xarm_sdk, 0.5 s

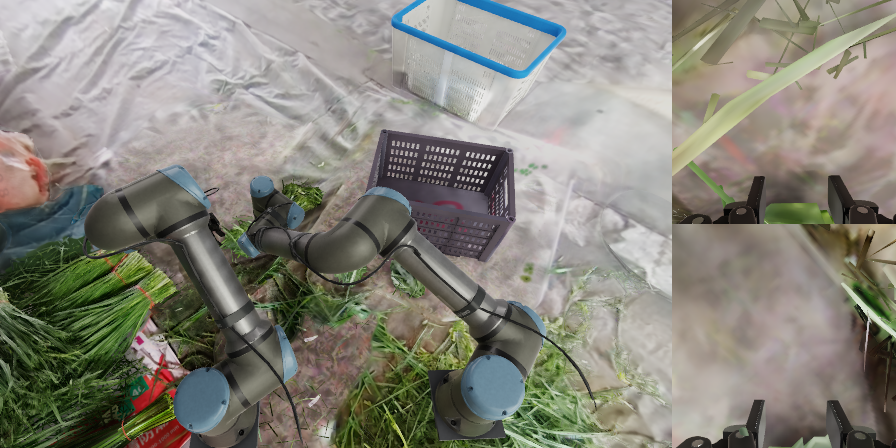R 630 262 19, 0 7 -100, -100 1 0, 44. L 626 444 16, -1 -37 -93, 100 -1 -1, 45. Camera -144 24 1237, 56 -1 -83, -4 -100 -1
right.set_servo_cartesian([630.1, 262.0, 18.9, -179.8, 3.9, -90.7])
right.set_gripper_position(432)
left.set_servo_cartesian([625.6, 444.4, 15.7, -179.4, 21.8, 89.8])
left.set_gripper_position(437)

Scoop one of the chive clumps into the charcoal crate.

right.set_servo_cartesian([629.1, 273.3, 17.8, -179.8, 3.8, -90.7])
right.set_gripper_position(431)
left.set_servo_cartesian([626.5, 433.1, 17.5, -179.7, 21.7, 89.7])
left.set_gripper_position(431)
